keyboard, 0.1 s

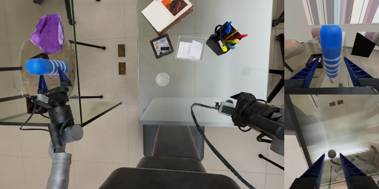R 245 737 -129, -26 96 5, 18 0 98, 51. L -510 657 1, -30 8 95, 95 0 31, 86. Camera 757, -16 98 -13, 99 16 0

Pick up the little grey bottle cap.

R> a1 f1 x1 L> d3 r1 s10
